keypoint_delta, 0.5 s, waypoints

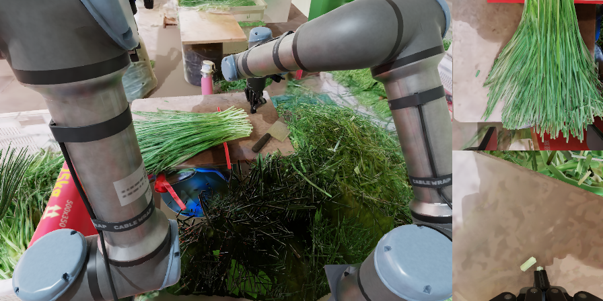R 117 644 906, 0 100 1, 47 0 -88, 3. L -266 350 774, 8 100 1, 16 0 -99, 88. Camera 658, 0 69 72, 100 0 0

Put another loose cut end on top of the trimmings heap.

R534452486503499494499499502 L500500500499500504501500496
